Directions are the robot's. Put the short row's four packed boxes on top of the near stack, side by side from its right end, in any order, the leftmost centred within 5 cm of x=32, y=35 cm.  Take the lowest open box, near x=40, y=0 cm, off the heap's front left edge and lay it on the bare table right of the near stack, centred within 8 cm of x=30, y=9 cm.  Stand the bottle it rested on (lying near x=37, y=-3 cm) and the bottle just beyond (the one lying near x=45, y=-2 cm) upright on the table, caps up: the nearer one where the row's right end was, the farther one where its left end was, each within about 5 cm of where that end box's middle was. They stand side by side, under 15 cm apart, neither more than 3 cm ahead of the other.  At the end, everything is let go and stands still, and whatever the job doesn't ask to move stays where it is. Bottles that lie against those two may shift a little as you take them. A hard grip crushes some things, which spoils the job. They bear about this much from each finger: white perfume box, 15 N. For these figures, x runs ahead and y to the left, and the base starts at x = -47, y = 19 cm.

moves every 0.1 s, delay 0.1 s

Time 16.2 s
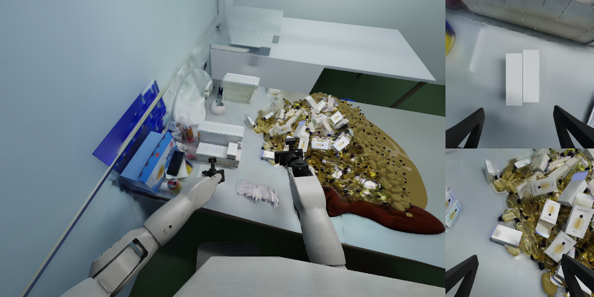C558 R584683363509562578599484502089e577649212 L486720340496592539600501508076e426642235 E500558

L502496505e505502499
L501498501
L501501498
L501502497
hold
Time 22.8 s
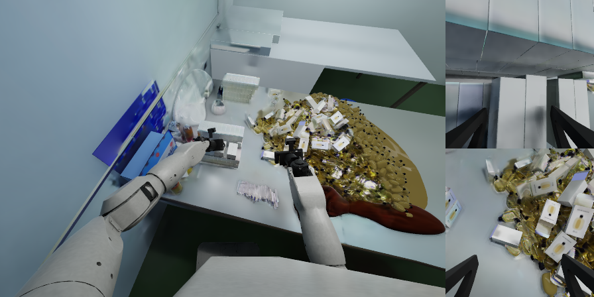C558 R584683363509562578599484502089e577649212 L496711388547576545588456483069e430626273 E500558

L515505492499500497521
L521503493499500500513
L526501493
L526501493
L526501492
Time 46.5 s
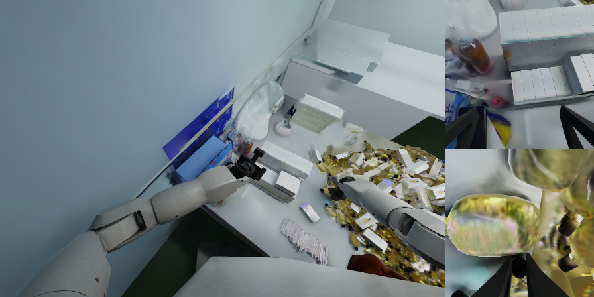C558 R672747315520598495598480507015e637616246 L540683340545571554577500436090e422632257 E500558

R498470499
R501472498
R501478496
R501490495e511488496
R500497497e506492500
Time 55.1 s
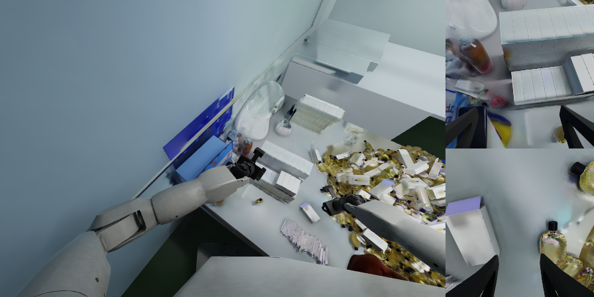C558 R646728297501599511595495530044e657600213 L540683340545571554577500436090e422632257 E500558

R537527520484496495500e477525549
R526523515488497497500e480521538
R515516513492499498500e485515527
R506506512497500499500e491508516
R499499509
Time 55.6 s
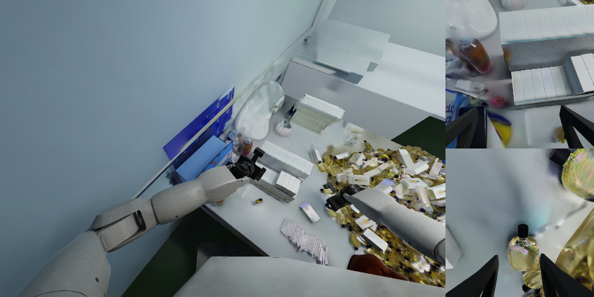C558 R657736301506600495594496535044e652607225 L540683340545571554577500436090e422632257 E500558

R498499503
hold
hold
hold
R500509502500497500500
R500518504500495500500
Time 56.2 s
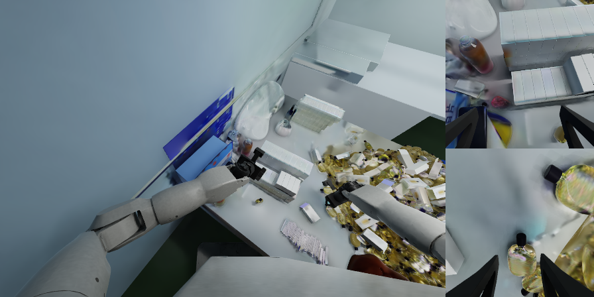C558 R657735304506600496593496535044e651608227 L540683340545571554577500436090e422632257 E500558

R501525503500496499500
R494525505
R493518505
R496513503
R499506501
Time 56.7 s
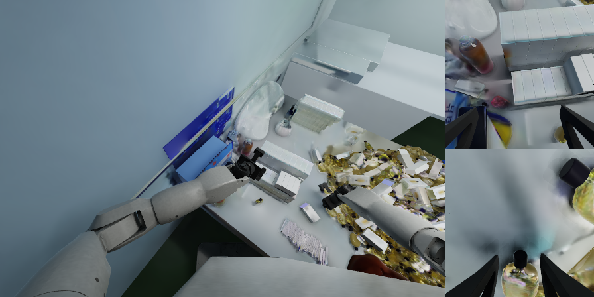C558 R657746304506600496592496539044e645613231 L540683340545571554577500436090e422632257 E500558

R501502501
hold
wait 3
R502501500500500500493
R503502499500500500493
R503502498500500500486
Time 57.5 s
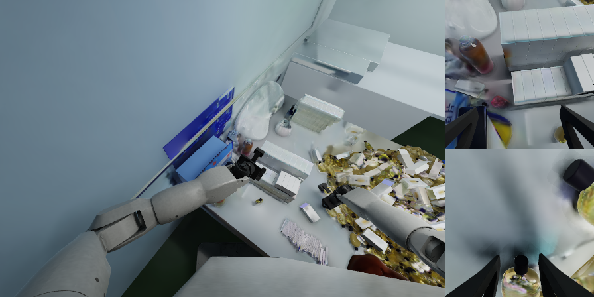C558 R658747304507600496592496539039e644614231 L540683340545571554577500436090e422632257 E500558

R500501498500499500486
R499501499500499501486
R499501498499500501486
R498488499499500500487
R498474501500500499490
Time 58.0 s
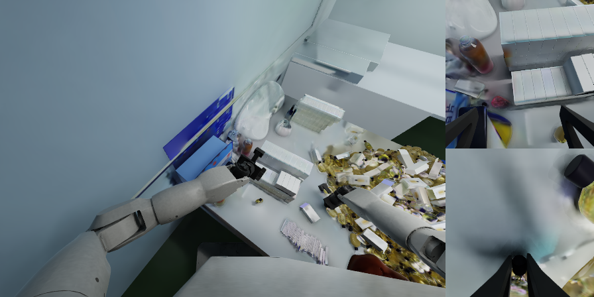C558 R657747303506600496592496540016e645613231 L540683340545571554577500436090e422632257 E500558

R494467499500500500491
R500465497500500499494
R502479495500500499494
R502492496
R502502495
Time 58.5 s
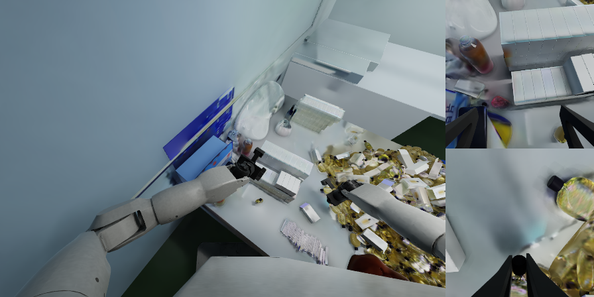C558 R656733306507600498591495540015e652606227 L540683340545571554577500436090e422632257 E500558

R498503496
R497502498
R497501499
R498501499
hold
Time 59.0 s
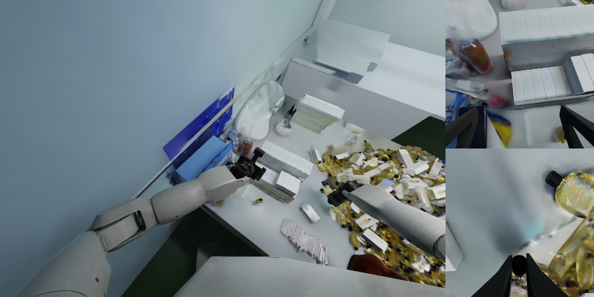C558 R656734305507600497591495540015e653605226 L540683340545571554577500436090e422632257 E500558

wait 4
R498493500503503502490
R496486501506506504490
R491477498512510507490
R494469497516513507490
R481471487520513507490e524467460
R470478481520510506490e520469462
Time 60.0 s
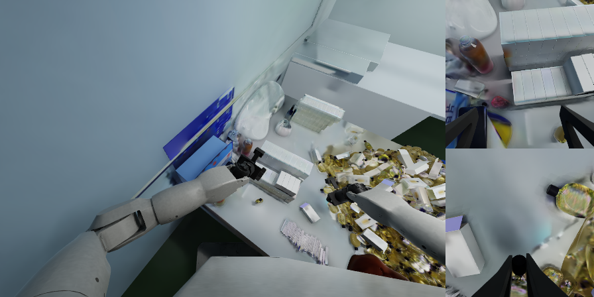C558 R650726307498599512596499527015e656601218 L540683340545571554577500436090e422632257 E500558

R467484481518508505490e515475468
R462488478518507504490e511481469
R467492480515505503490e507487475
R461493478517505503490e504491475
R470496481512504502490
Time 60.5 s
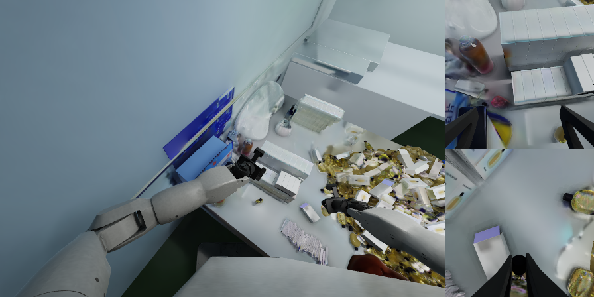C558 R636720301495592540599499515015e661594206 L540683340545571554577500436090e422632257 E500558

R461498478514504503490
R453496480521505502490
R441495481525505503490
R432499480524504506490
R439505481522504505490
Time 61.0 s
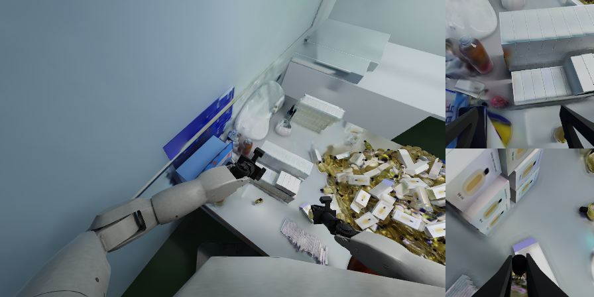C558 R616716294497572570600498506015e658597195 L540683340545571554577500436090e422632257 E500558

R462504490514503504490
R467503496513503503490e473529479
R481497504512502501490e480521485
R476499508516503501490
R473503502512502502490
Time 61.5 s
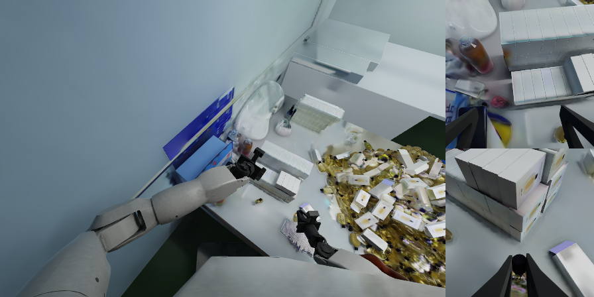C558 R599718290497551586600501503015e647611185 L540683340545571554577500436090e422632257 E500558

R466506502513502503490
R474502505512501502490
R469503513518501502490
R458504517524501503490
R457511517523502503490e434547500
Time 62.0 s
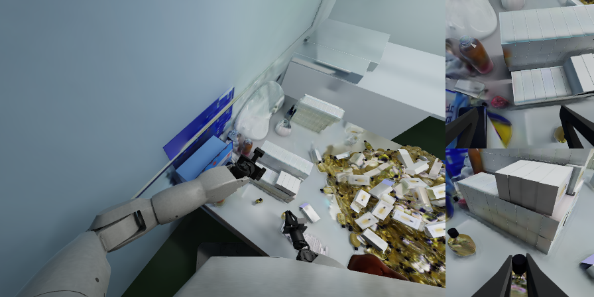C558 R585720291497530595600503502015e632623182 L540683340545571554577500436090e422632257 E500558

R454515514521502504490e428546502
R464519510515501503490e438537503
R478523508510501502490e450528506
R490520506505501501490e465519505
R496513504
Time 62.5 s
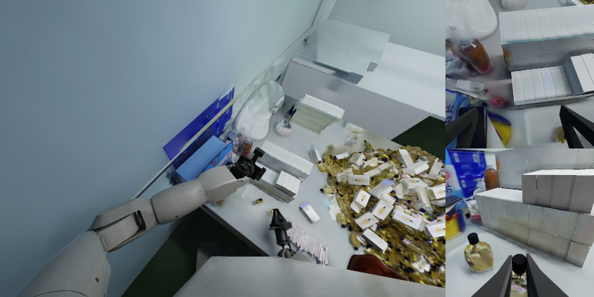C558 R573728294498509600600506502015e611637182 L540683340545571554577500436090e422632257 E500558

R499502504
R503501503
R502500502
R502500502
R503500502
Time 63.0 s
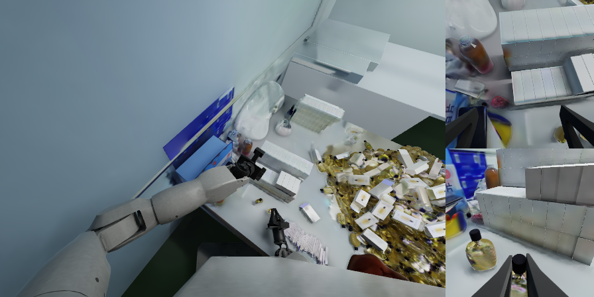C558 R571730295498507600600507502015e606640183 L540683340545571554577500436090e422632257 E500558

R503500502
R502500501
hold
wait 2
R500500500500500500540
R500500500500500500540
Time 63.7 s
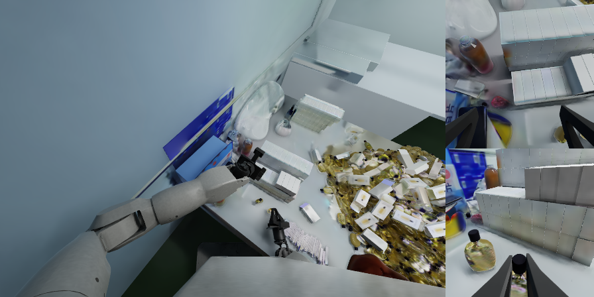C558 R571730295498507600600507502018e606640184 L540683340545571554577500436090e422632257 E500558

R500500500500500500531
R499499500500500500511
hold
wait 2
R500492495
R500483490
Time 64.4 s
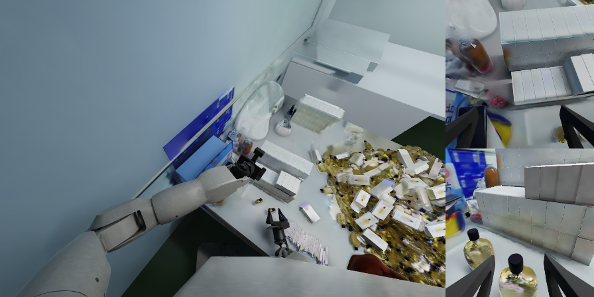C558 R571730295498508600600506501052e607639183 L540683340545571554577500436090e422632257 E500558

R508470482496499500500
R516467470490499498500e536467459
R527466464485499496537e548455457
R534467464480499496537e556447465
R527471469482498497524e553451477
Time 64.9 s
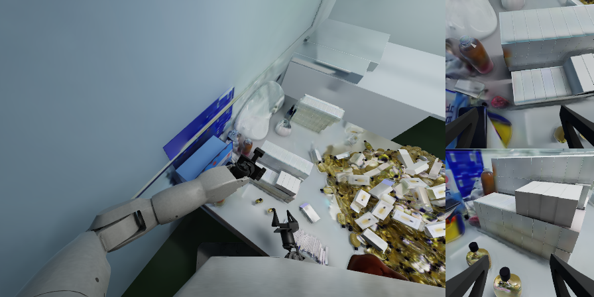C558 R577716289499519598600504500075e619629172 L540683340545571554577500436090e422632257 E500558

R523476476485498497506e545457487
R514486486492498498500
R503496493
R498500498
R497500498
